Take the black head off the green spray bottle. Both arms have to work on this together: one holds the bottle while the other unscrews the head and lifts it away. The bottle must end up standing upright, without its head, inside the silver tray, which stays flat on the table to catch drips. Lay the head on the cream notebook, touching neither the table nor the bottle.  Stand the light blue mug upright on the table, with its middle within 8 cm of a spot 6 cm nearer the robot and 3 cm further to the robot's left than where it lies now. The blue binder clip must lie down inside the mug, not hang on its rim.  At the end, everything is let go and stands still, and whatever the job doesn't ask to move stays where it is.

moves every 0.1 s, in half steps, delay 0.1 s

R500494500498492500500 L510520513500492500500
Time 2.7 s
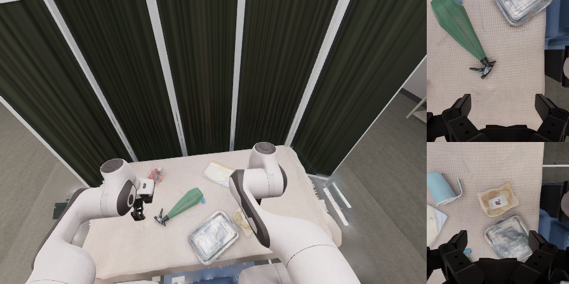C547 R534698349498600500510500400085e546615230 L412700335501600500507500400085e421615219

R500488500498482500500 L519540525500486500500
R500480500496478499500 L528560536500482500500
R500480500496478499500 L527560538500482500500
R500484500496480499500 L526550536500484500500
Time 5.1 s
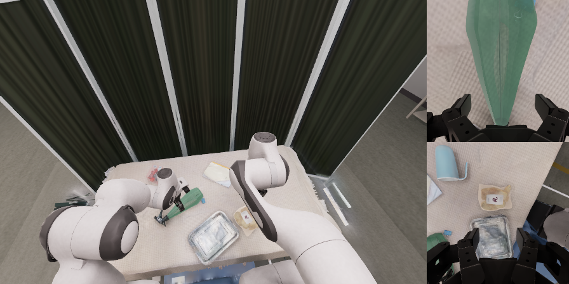C547 R533690348499600495548496412053e551614233 L436759365500600500562500421085e420614286

L501518504
L500516502
L500522502
L500520502
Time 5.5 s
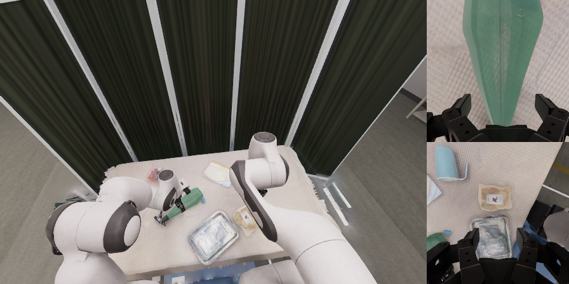C547 R533690348499600495548496412053e551614233 L436763365500600500562500421085e419615289

L499516504
L500516502
L500518502
L500514502
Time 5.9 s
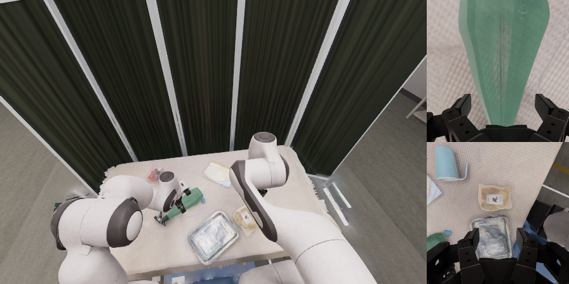C547 R533690348499600495548496412053e551614233 L436766365500600500562500421085e419617292

L500506502
hold
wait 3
L498510502
L498520502500502500500
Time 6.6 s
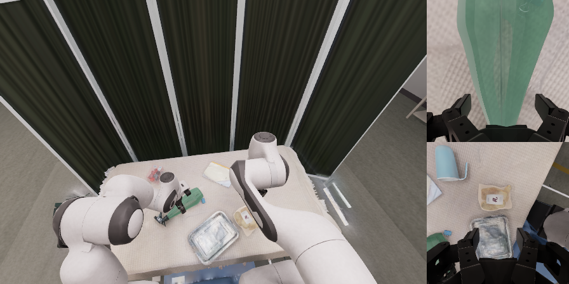C547 R533690348499600495548496412053e551614233 L436767365500600500562500421085e419618294

L500530502
L500530502500504500500
L499522504
L500516502
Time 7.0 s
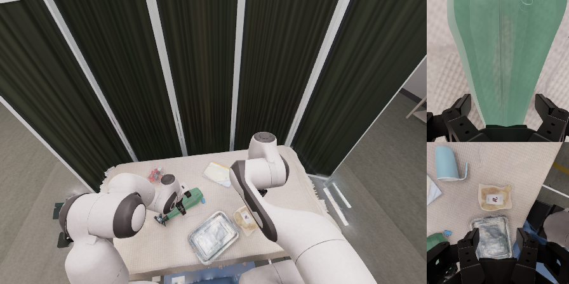C547 R533690348499600495548496412053e551614233 L436773365500600500560500420085e419620298

L500508502500498500460
L502504500500500500460
L500500502500500500460
L500500500500500500460
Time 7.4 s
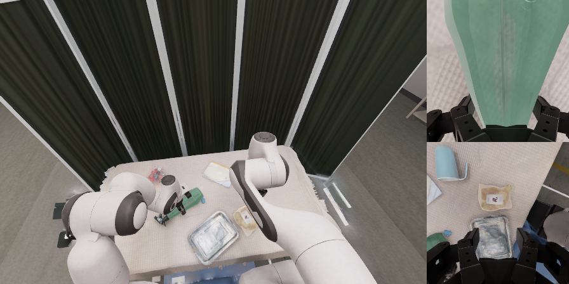C547 R533690348499600495548496412053e551614233 L436774366500600500560500420066e419621299

L498502500498500500460
L500502500500500500460
L500502500500500500460
L500502500500500500460
